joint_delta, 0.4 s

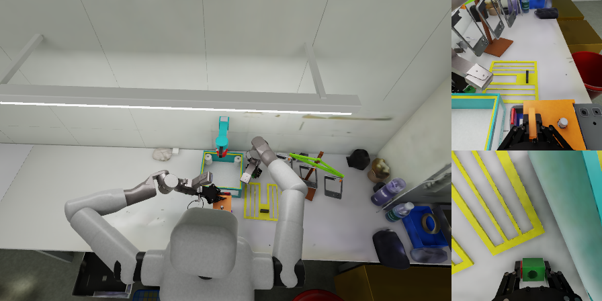R joints 87 14 -127 -37 9 -41 58, 557 -195 14, 0 0 -100, 49 87 0, 35. L joints -83 55 101 -115 -63 12 -28, 339 -31 188, 0 -87 -49, -100 1 0, 10. Camera -126 -46 1235, 57 1 -82, 3 -100 1

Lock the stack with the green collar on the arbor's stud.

R499502506498495500501465 L509496506507509490504490
